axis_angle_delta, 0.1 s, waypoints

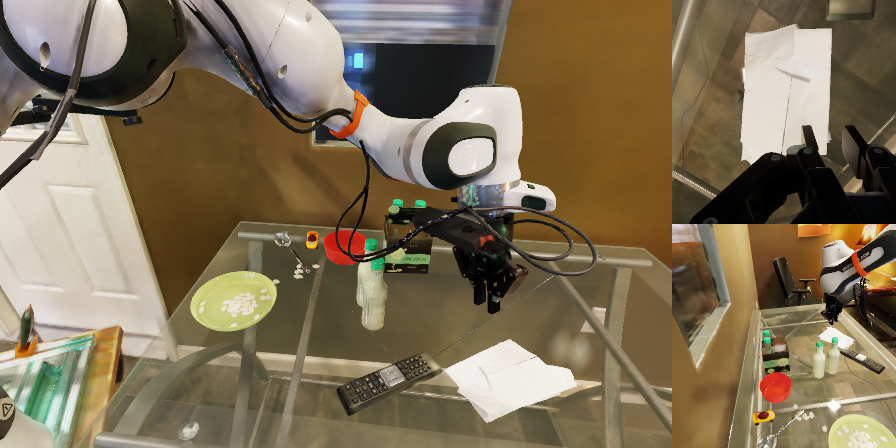R 750 -84 142, 5 -23 -97, 0 97 -23, 27. Camera 333 -388 546, 35 80 -50, 92 -39 1

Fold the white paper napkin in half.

position: 0.1 0.0 -0.1; rotation: 0.97 -0.05 0.22 1.5; gripper: 2.6
